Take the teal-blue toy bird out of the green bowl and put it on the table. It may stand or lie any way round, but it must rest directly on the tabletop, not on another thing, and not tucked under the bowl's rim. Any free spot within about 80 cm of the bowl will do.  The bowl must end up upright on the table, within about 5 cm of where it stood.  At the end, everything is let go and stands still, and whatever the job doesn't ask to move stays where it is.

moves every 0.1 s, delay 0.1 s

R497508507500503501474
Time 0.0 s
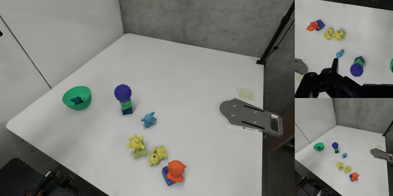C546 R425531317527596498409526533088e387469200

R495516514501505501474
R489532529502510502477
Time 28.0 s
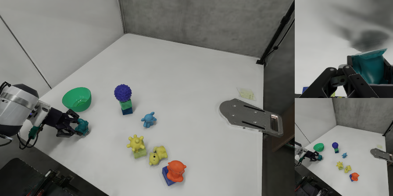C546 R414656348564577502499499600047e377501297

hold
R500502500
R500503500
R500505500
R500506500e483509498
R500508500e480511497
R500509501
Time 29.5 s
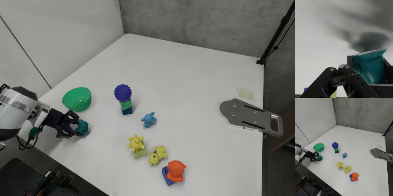C546 R414657347564577501500499600047e370503295

R500500500
hold
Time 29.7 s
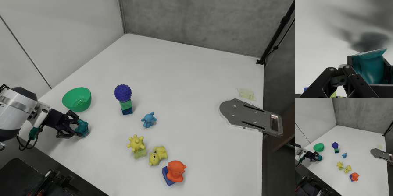C546 R414657347564577501499499600047e369503294

hold
hold
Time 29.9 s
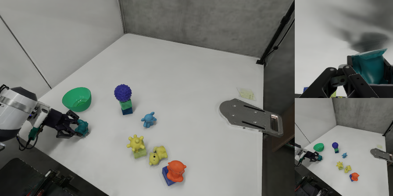C546 R414657347564577501499499600047e369503294

hold
R500500500500500500537
R500500500500500500537
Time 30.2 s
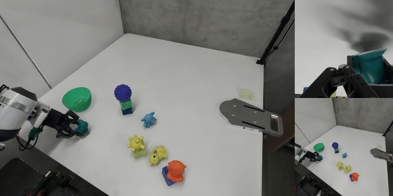C546 R414657347564577501499499600047e369503294

R500500500500500500537
R500499500500501500529e490503495
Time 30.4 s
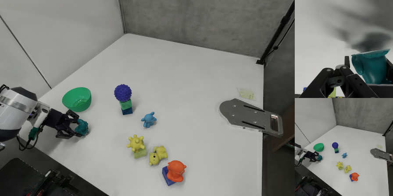C546 R414657347564577502499499600059e369503294

R495492499500501500520e488497491
R489485500500500499511
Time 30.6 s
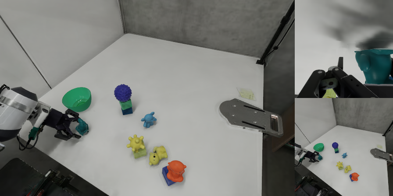C546 R414657347563577501500499600078e368503294

R477471499
R469459497
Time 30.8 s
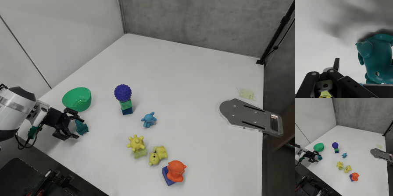C546 R412656348564577502499498600084e366503292

R468449495
R468444494
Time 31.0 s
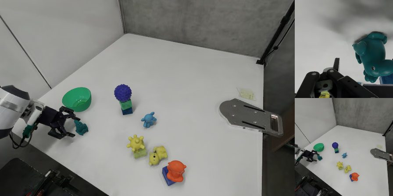C546 R408652349564577503498498600084e365501290

R475450492e507461471
R480458490e506468475
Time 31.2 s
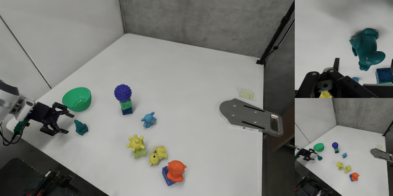C546 R404647349564577504498497600084e365497287

R487468490
R492475490
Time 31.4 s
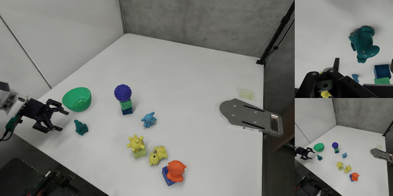C546 R399641349563577503498497600084e365492283

R497482492
R501486493
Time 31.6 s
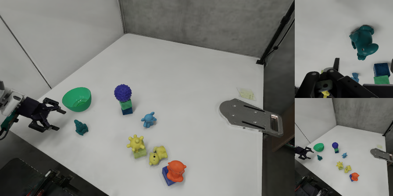C546 R397639349563577503498497600084e365491281

R502489494
R502489494
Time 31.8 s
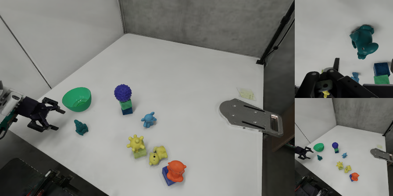C546 R397638348563577503498498600084e365490281

R502490494
R502490494
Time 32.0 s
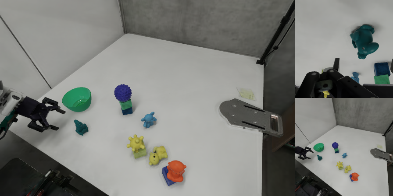C546 R397638348563577503498498600084e366490281

R500491495
R499493496
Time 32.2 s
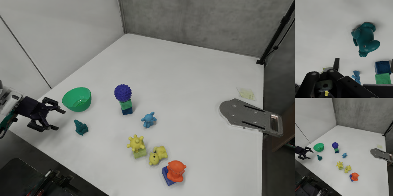C546 R398637348564577502499498600084e366489281

R498496497
R499499498
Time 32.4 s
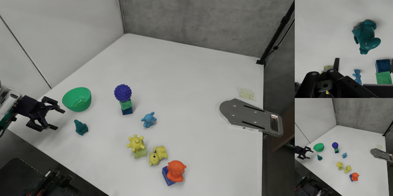C546 R398635347564577501499499600084e367488280

hold
R500502500
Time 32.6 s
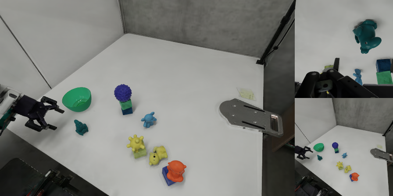C546 R398635347564577501500499600084e367488279

R500502501
R500502502
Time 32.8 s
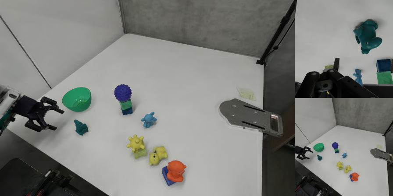C546 R398635346564577501500499600084e367487279

R501502502
R501502502
R501501502
R501501502
R501501502
R501501502
R500501502
R500501502
R499501502
R499501502
R499501502
R500501502
R500501502
R501501501
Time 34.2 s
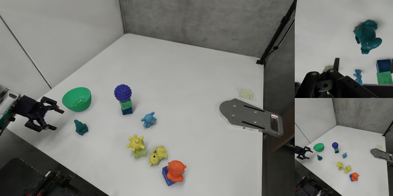C546 R398635346564577501500499600084e367488280

hold
hold
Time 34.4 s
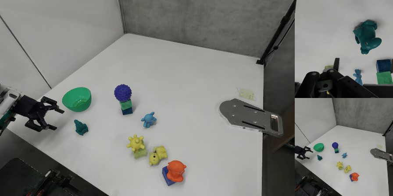C546 R398635347564577501500499600084e367488280

hold
hold
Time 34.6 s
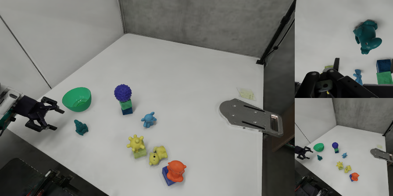C546 R398635347564577501500499600084e367488280

hold
hold
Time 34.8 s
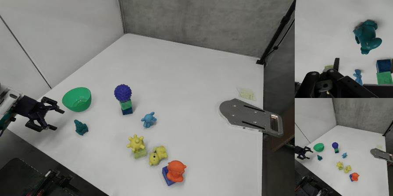C546 R398635347564577501500499600084e367488280

hold
hold
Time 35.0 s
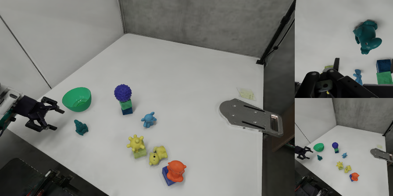C546 R398635347564577501500499600084e367488280

hold
hold
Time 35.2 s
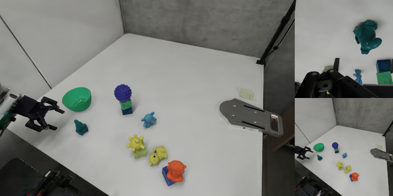C546 R398635347564577501500499600084e367488280

done
